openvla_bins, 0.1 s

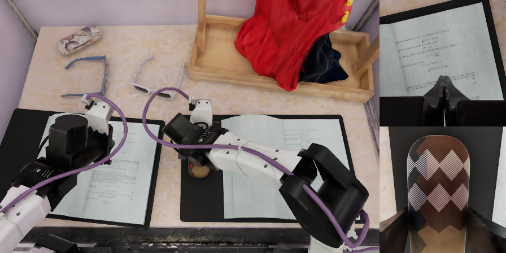R 27 64 856, 3 -14 99, 100 0 -3, 61. L -207 41 776, 26 -38 89, 95 28 -16, 0. Camera 841, -3 -41 -91

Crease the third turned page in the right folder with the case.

128 128 128 128 128 128 60 128 128 128 128 129 129 0
